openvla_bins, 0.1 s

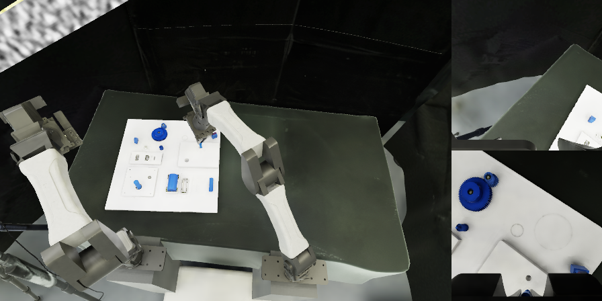R -95 -33 983, -34 26 91, 82 -40 42, 10. L -470 -5 762, -46 -17 87, 80 -51 32, 72. Camera 899, 3 -51 -86

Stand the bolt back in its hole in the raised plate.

128 129 130 128 128 128 0 128 128 128 128 128 128 255
